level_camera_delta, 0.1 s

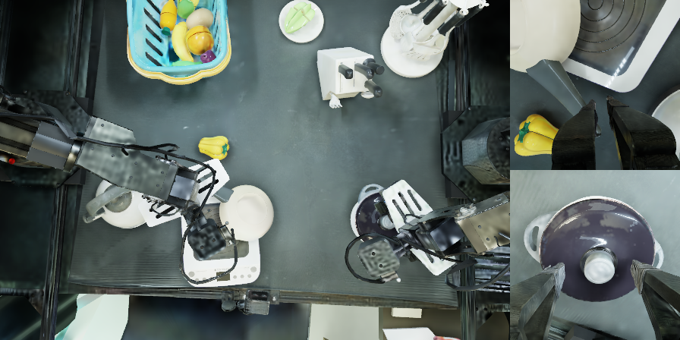R 255 616 -36, -8 100 -4, -50 0 87, 57. L -113 632 19, 3 100 -8, -85 -2 -52, 9. Camera 706, 0 99 10, 100 0 0

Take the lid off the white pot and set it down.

R500500500500500500496 L500500500500500500540
